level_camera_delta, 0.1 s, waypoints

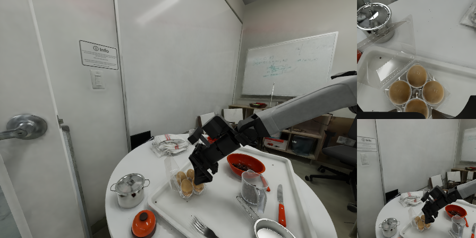R 85 320 380, -62 74 26, 37 -2 93, 57. Camera 400, 1 25 97, 100 -2 0

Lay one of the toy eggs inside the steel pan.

R499513503498499500499
